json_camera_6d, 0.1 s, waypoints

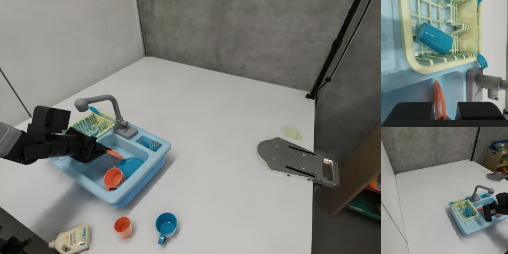R -268 74 629, 19 6 98, 42 -91 -3, 4. Camera 576, 1 -76 -65
{"arm": {"position": [-0.268, 0.074, 0.629], "rotation": [-0.889, -0.413, 0.196, 0.416, -0.909, -0.029], "gripper": 0.004}}

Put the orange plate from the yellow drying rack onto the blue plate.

{"arm": {"position": [-0.268, 0.072, 0.628], "rotation": [-0.889, -0.413, 0.198, 0.414, -0.909, -0.034], "gripper": 0.020}}
